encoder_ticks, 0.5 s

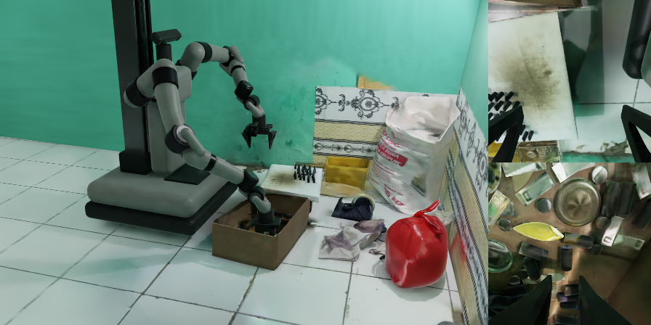R joints -33 28 -60 -69 -33 22 -53, 465 -185 40, 8 -4 -100, 98 18 7, 23. L joints -55 74 -74 -141 -7 57 -57, 318 184 286, 4 1 -100, -100 1 -4, 89. Camera 898 -1663 918, -31 89 -34, 94 33 0
1668,2368,1360,1260,1677,2299,1445,23,1420,2887,1206,445,1973,2697,1403,89

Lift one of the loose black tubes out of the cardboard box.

1679,2352,1370,1292,1661,2275,1455,24,1422,2889,1203,442,1972,2698,1407,89
